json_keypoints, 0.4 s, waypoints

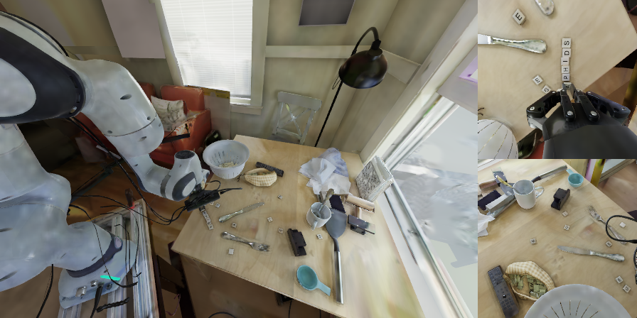R 348 76 25, -3 -3 -100, -100 1 3, 17. Camera 330 -358 709, 35 64 -68, 87 -49 -2
{"arm": {"points": [351.0, 78.7, 144.8, 366.4, 75.4, 24.5, 329.4, 75.8, 25.4]}}

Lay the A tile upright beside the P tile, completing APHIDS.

{"arm": {"points": [351.3, 82.3, 145.8, 361.5, 82.2, 25.8, 341.5, 82.0, 25.8]}}
